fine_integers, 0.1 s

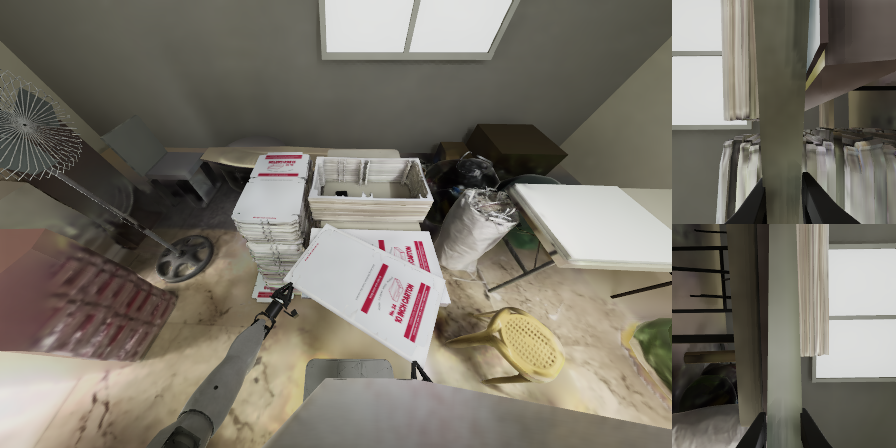R 161 -219 35, 99 16 0, 0 0 100, 17. L 449 279 35, 87 -49 1, 1 0 -100, 17. Base. Camera 160 61 895, 60 1 -80, 1 -100 -1
16097,-21899,3472,11281,13310,13279,1745,44909,27914,3505,-9149,15721,-15790,1738,0,0,0

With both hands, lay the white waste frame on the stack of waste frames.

16101,-21902,4535,11352,13307,13233,0,44892,27969,4553,-9190,15720,-15762,0,0,-1,-1
